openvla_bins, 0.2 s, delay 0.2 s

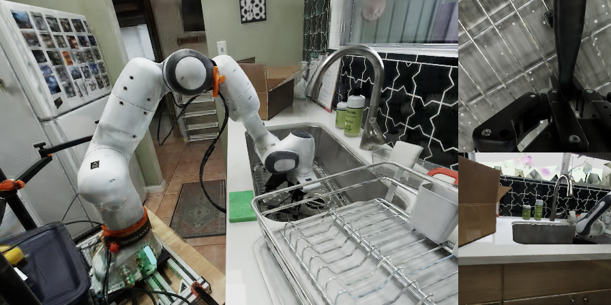R 265 243 890, 7 89 45, 50 -43 75, 16. Camera 683, -11 -89 -44

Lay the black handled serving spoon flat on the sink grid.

128 128 128 128 128 128 0
